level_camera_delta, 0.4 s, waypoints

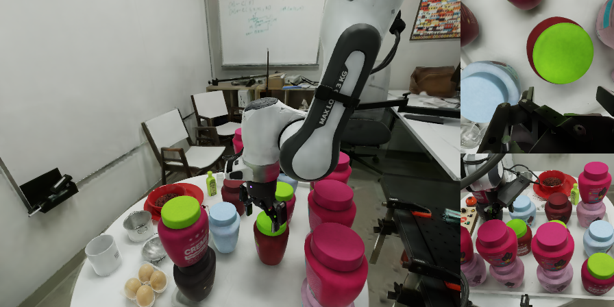R 58 464 460, 0 100 0, 68 0 -73, 83. Camera 638, -3 46 89, 100 6 0

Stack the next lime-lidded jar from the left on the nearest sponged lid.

R504546500500493500501
